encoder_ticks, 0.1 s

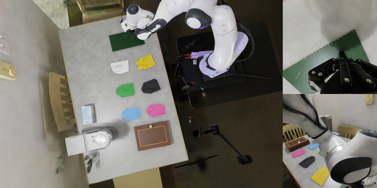R joints -53 39 14 -111 -15 148 -87, 480 -382 15, 1 1 -100, -84 55 0, 1. Camera 574 223 1414, -2 -10 -99, -97 23 0
1444,2491,2209,785,1877,3735,1055,1

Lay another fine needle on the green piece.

1451,2472,2211,781,1875,3716,1061,0
